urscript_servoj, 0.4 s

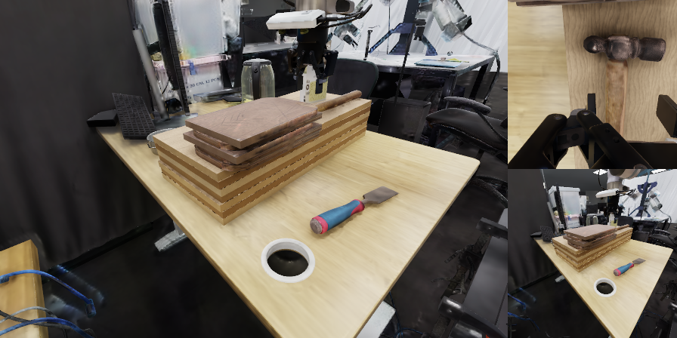R joints -4 16 3 -108 -2 124 86, 620 -16 204, 0 0 -100, 100 6 0, 62. Camera 164 513 357, 70 -51 -50, -61 -79 -4
servoj([-0.0668, 0.2862, 0.0455, -1.8778, -0.0319, 2.1674, 1.4934])
rq_move(74)

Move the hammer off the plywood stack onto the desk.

servoj([-0.0697, 0.3240, 0.0460, -1.8983, -0.0264, 2.2286, 1.5093])
rq_move(76)
